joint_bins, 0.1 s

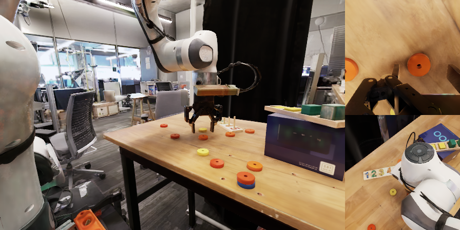R joints 17 14 -8 -125 3 138 -51, 547 93 31, -3 0 -100, -85 52 2, 66. Camera 62 -304 232, 63 75 -21, 76 -65 -3

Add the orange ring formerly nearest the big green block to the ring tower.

128 129 128 128 128 129 128 204
